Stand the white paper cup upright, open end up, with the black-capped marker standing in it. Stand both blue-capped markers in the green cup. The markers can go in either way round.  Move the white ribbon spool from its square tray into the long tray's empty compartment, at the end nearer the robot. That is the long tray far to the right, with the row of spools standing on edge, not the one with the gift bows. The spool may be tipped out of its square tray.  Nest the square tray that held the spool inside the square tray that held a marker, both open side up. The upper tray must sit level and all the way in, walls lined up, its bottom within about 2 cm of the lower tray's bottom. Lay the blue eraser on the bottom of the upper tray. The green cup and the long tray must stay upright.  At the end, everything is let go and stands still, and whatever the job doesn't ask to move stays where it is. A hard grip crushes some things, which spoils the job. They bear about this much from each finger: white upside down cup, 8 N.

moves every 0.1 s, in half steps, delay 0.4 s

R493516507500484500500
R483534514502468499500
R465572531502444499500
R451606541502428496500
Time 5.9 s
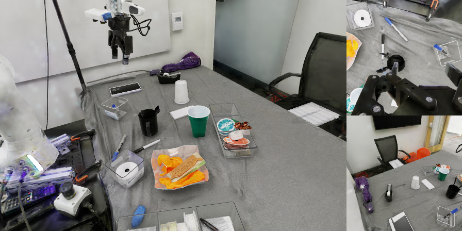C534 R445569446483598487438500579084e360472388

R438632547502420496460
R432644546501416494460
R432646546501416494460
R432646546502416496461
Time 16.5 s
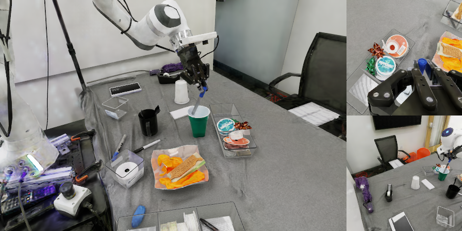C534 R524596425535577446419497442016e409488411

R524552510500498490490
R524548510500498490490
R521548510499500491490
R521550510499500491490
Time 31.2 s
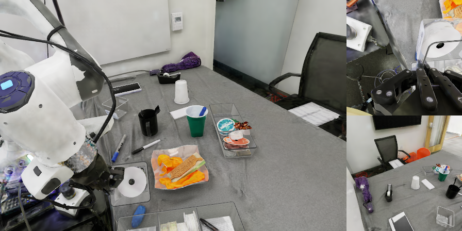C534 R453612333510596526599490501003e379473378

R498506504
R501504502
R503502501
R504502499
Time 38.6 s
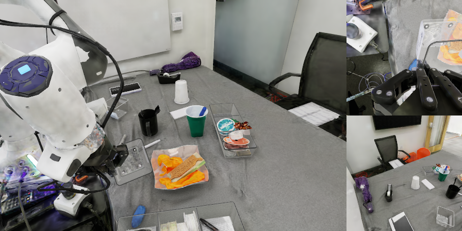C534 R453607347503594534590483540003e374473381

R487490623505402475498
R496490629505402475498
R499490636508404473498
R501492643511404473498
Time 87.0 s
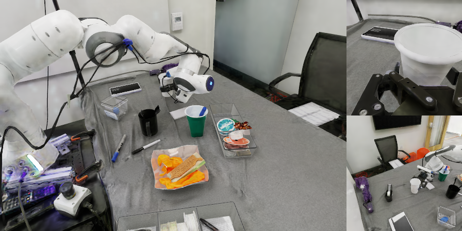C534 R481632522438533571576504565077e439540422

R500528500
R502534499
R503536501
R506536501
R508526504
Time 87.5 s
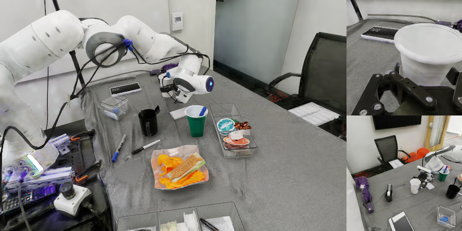C534 R481633522438533571576505564077e439541422

R509516503505496497500
R508508504504496495500
R508504504504496495500
R505502504504496495507
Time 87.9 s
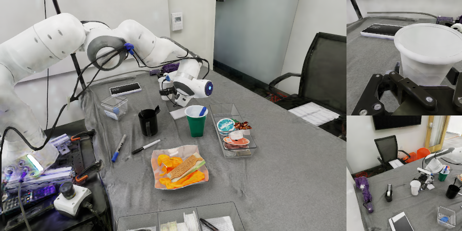C534 R480638521438533571577507564077e440544422

R505502504504496495507
R502502503503496498506
hold
R496504498
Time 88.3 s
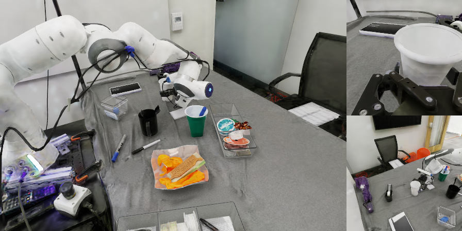C534 R481639521438533571577506563078e440545422

R497502495
R498500494
R499500496
R499498496
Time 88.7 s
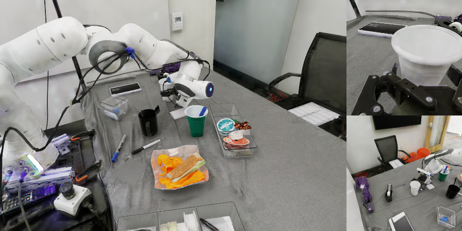C534 R482639522438533572577505564085e440546423

R499500496
R499500496
R499500496
hold
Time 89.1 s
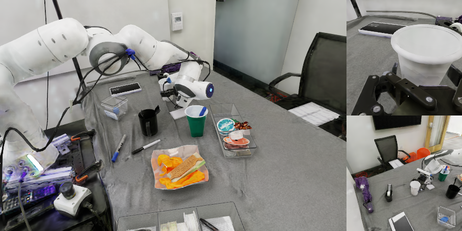C534 R482639522438532571576504565085e440547423

hold
hold
hold
hold
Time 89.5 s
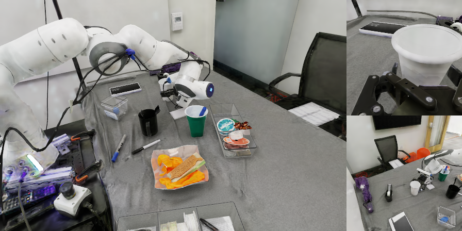C534 R482639522437533571576504565085e440548422

hold
R517488479
R537478458
R552464438499500498500
R561452426501500497500
R543420425499500488500
R520390430499498477500
R487362429498494465500
R460344423497490456500
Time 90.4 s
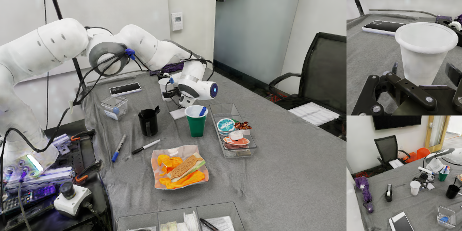C534 R487637514437533570575503566085e441545420

R438354399493488444500
R422370376493486437500
R400402348489482435500
R376438326487480439500
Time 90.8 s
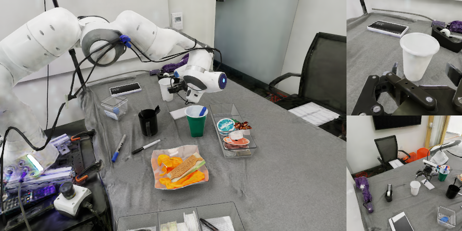C534 R493620505440540570574493567085e438530414

R356478312485474443460
R346504307483470446460
R350520307481466445460
R370514315484464441461
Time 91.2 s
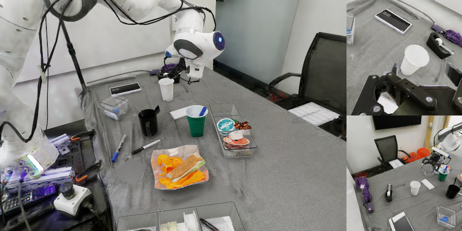C534 R493595490453561564560469574085e424501409

R390508323484458438471
R403506327483454439480
R411518331481450440490
R416530335479446441500
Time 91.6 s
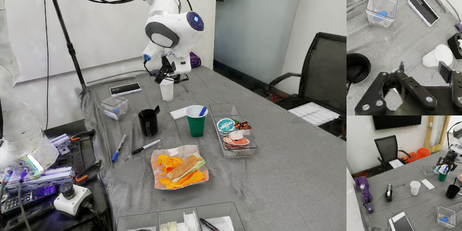C534 R476596462461577550537464585054e403482401

R421550343479442444500
R425566348477438448500
R433588364476438454500
R442604377475438457500
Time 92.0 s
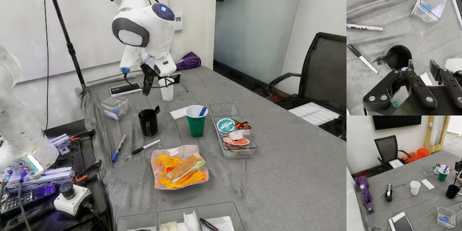C534 R464599436473590533505467594034e384474394

R455626400477440463500
R466640414477442467500
R489636452481454476500
R509632482486464483500
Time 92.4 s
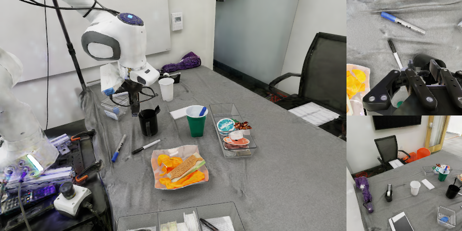C534 R454612414486598514470482594034e374472391

R533612516492476488500
R547598540495484493500
R546566542499492496500
R541538535
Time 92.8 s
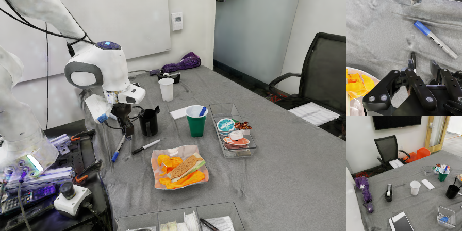C534 R448631404497600502447497585034e383474393

R533518523
R529506517501502494500
R525500515501502494500
R522498514501502494500
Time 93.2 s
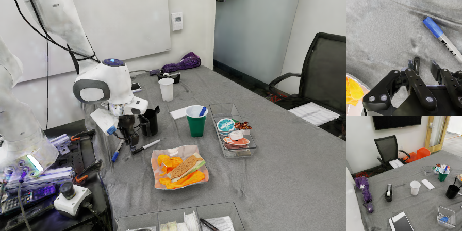C534 R450642406498600499442499581034e397478396

R516500513
R510502510
R503504505
hold
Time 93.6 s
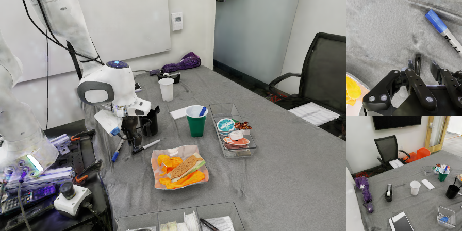C534 R453643408498600500442499581034e401480397

hold
hold
hold
hold
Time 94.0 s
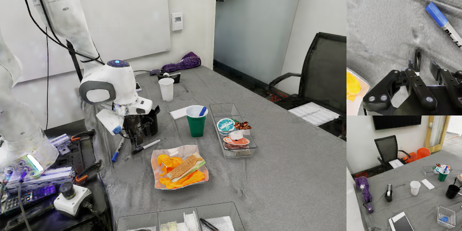C534 R454643409500600500442500582034e401480397

R502516499
R502532499
R502546499
R502556499
R502546499
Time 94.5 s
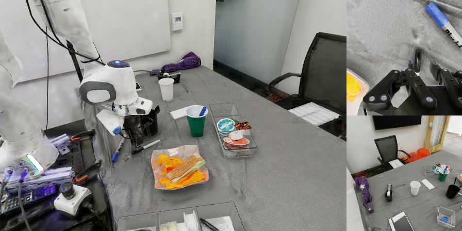C534 R454643409500600500442500582034e402481398

R503534501
R503520501
R503510501
R502506499
